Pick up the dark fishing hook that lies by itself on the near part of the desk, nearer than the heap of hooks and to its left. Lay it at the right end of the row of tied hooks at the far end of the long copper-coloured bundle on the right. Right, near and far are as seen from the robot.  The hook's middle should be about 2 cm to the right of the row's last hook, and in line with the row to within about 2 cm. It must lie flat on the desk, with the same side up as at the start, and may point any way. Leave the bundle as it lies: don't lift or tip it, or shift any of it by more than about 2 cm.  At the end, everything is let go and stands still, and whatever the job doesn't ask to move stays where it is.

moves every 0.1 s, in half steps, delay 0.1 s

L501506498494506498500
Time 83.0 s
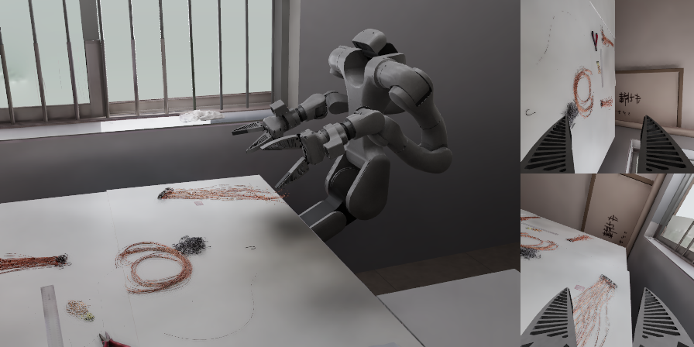C520 R481656759412534467457469585119e642623793 L507638634411533468468406491119e653651688

L499512497489512494500
L496522501481522489500e534484410
L494528500473530486500e539474384
L488538504468534482486
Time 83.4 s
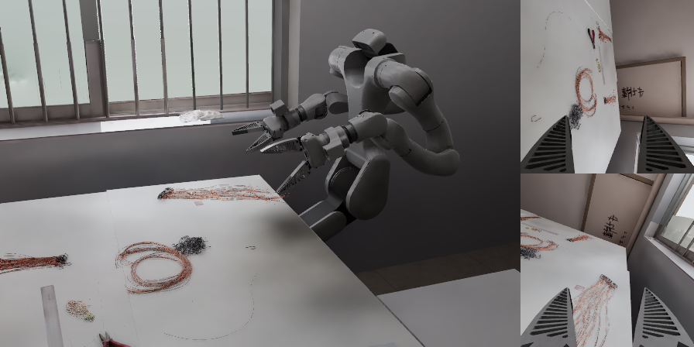C520 R481656759412534467457469585119e642623793 L507641632410535474463407503119e657649677

L485546507465536479486
L480546508464536476481e504452365
L478548509465536475488e492442357
L476552508465536473477
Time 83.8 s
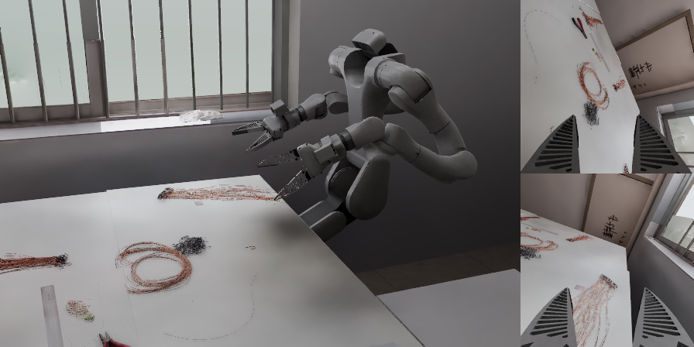C520 R481656759412534467457469585119e642623793 L504650633411544486454418533094e659641654

L476556508465534473484
L474556508465534473477e446424377
L473558510466534471485e433406372
L472560507464534470479
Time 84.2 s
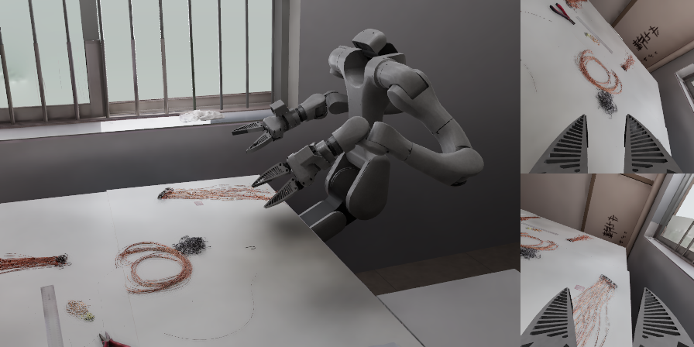C520 R481656759412534467457469585119e642623793 L500662636419559495451438561060e651629630

L473558503466532471488
L472556501468534471487e394376411
L472552496468534471493e383362422
L474550484467536473495
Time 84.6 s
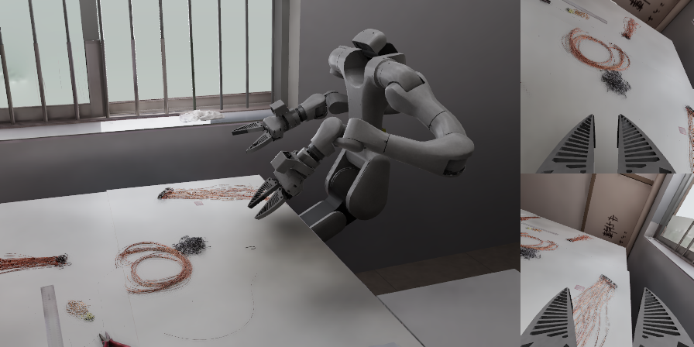C520 R481656759412534467457469585119e642623793 L496678641434575501459463583037e632611612

L466532475467538480500
L463522472469540485500
L462520476472542488500
L476526483478538490500
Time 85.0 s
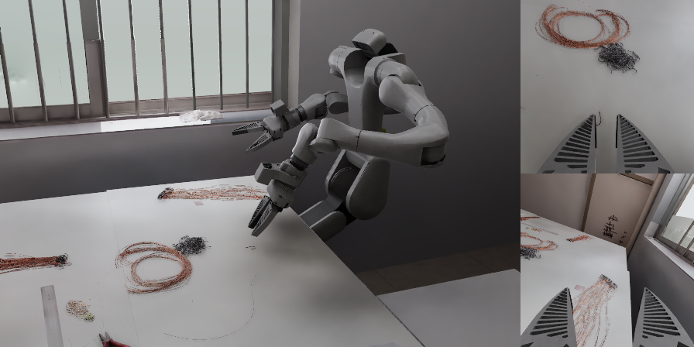C520 R481656759412534467457469585119e642623793 L495692639449586501480487597034e613603605

L487524489483534494500
L496522492489526496500
L505520493493520495500
L503510497497510497500e491486497
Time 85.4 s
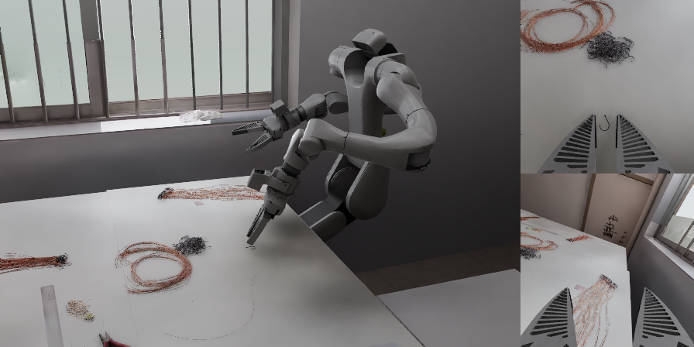C520 R481656759412534467457469585119e642623793 L493697637454589502501499600034e605606605

L501504498e495486496
L494492494
L496496499
hold
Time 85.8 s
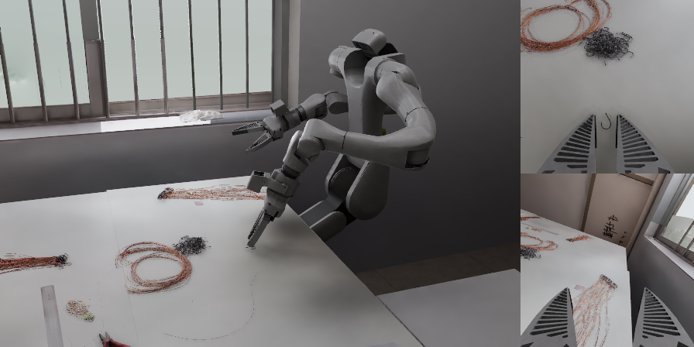C520 R481656759412534467457469585119e642623793 L494698636455589502504500600034e604604605

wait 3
L500504500500500500488
L498506499500500500488
L496510499
L498512499
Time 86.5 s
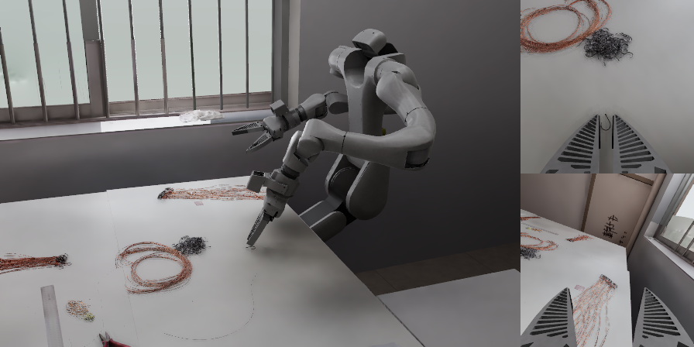C520 R481656759412534467457469585119e642623793 L493698637455589502504499600021e604604605

L501512498
L501510498
L503510499
L503508499e499490497
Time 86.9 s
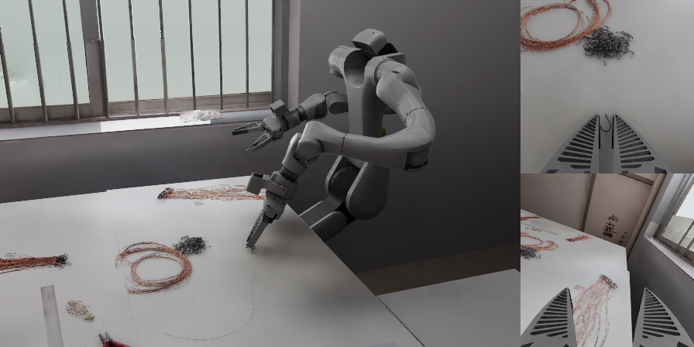C520 R481656759412534467457469585119e642623793 L493700637454589502504499600021e604605605

L503508499e499490497
L496498492
L498500495
L499502497
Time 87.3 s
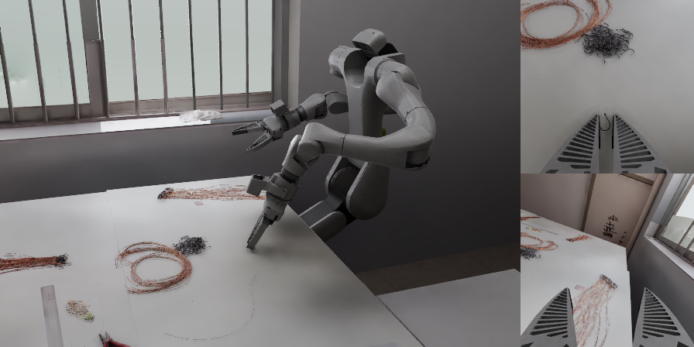C520 R481656759412534467457469585119e642623793 L493701637455589503504499600021e604604605

L499504497
L499504497
hold
hold
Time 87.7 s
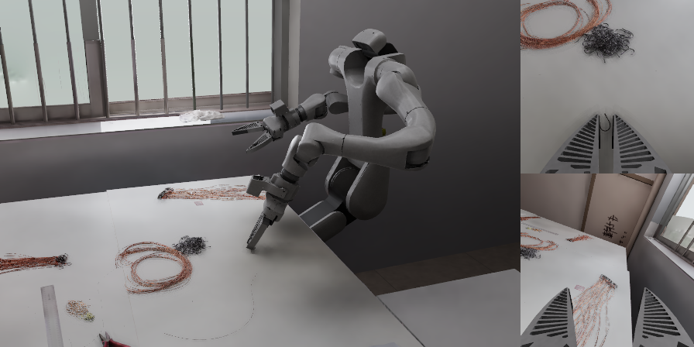C520 R481656759412534467457469585119e642623793 L493701637455589502504499600021e604604605

hold
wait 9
L500502500500500500488
L500502500500500500488
L502502501500500500495
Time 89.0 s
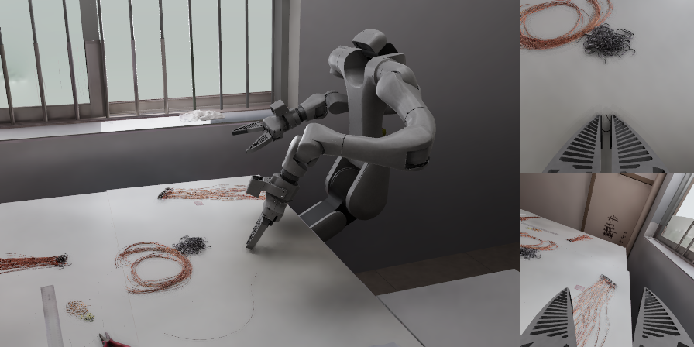C520 R481656759412534467457469585119e642623793 L493702636454589502504500600013e603604605

hold
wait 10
L504496499
L504490499
L502486505498508499500
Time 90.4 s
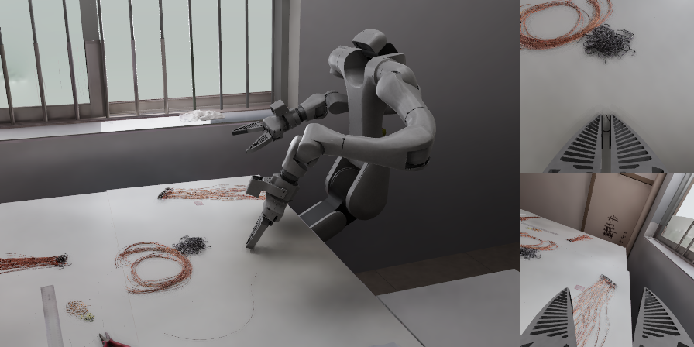C520 R481656759412534467457469585119e642623793 L493701636454589502504499600012e604604605

L498484506498514499500
L493482514499524502500
L493482521499532502500
L494484528498538499500
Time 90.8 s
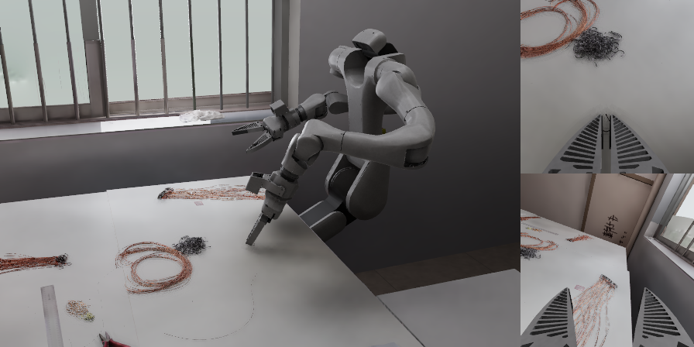C520 R481656759412534467457469585119e642623793 L492699639455589508516499599012e603603604

L494484536498540499500
L488484540499542502500e474470495
L485486541499542502500e470468496
L477480530498540506500
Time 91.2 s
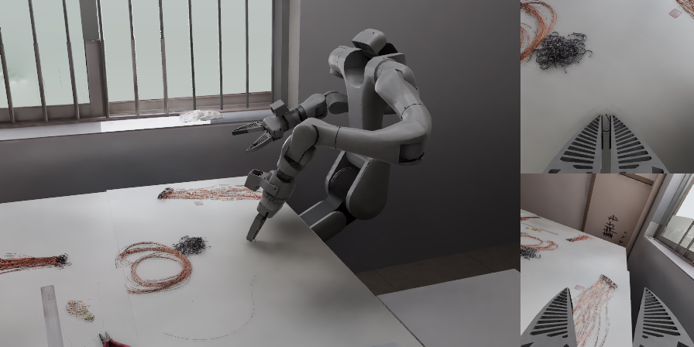C520 R481656759412534467457469585119e642623793 L493700648461590521544498590012e599600604

L476484532498540506500
L482492526499536504500
L481492517499532504500
L484494509501524503500
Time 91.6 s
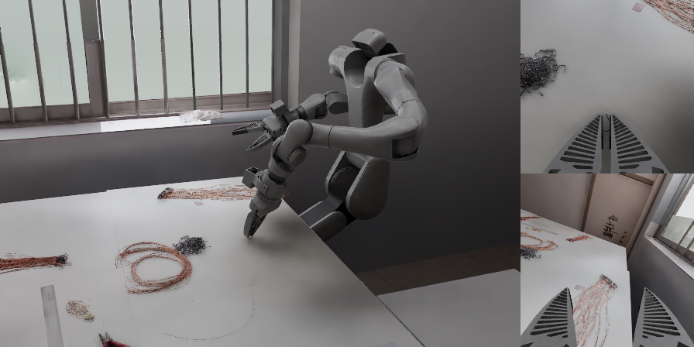C520 R481656759412534467457469585119e642623793 L492700654467590530567500574012e593597604

L485494505501516503500
L489494500499508502500
L494494500
L494494498
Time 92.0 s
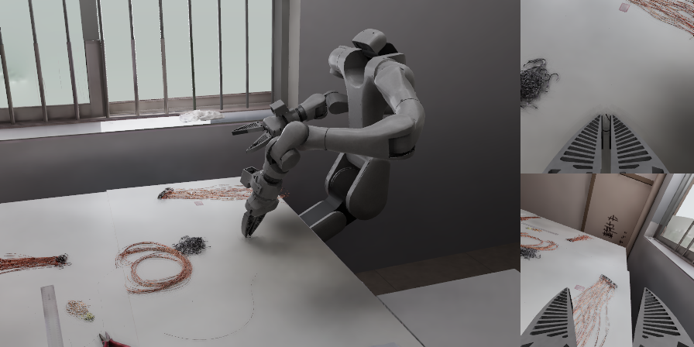C520 R481656759412534467457469585119e642623793 L490700655470589533574500567012e591596604

L496496499
L496496499
L496498499
hold
hold
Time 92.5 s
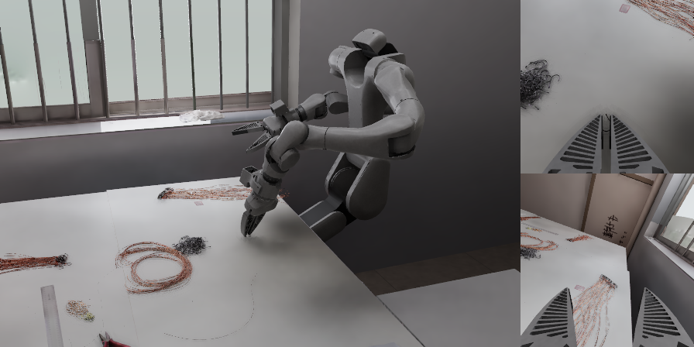C520 R481656759412534467457469585119e642623793 L490700655470589533574500567012e591596604

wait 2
L500504500
L500508500
L500508500
L502506501
L502504501
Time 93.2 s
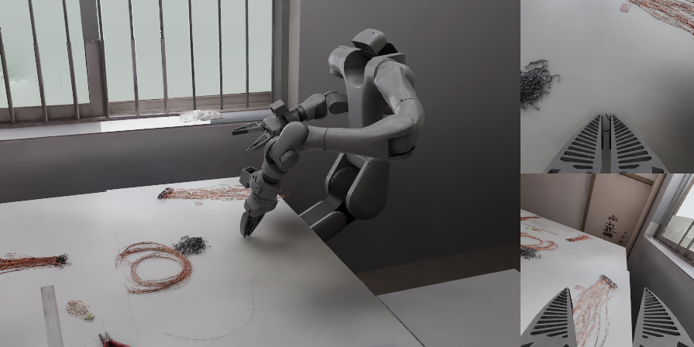C520 R481656759412534467457469585119e642623793 L489700655470589533574500567012e590596604

L502504501
hold
hold
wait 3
L500500500500500500523
